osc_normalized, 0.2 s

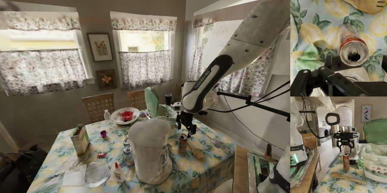R 410 -66 181, 3 8 -100, -90 43 0, 84. Camera 221 478 662, 64 -68 -36, -74 -67 -7

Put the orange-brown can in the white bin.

[-0.002, -0.001, -0.073, 0.000, 0.000, 0.000, -0.90]
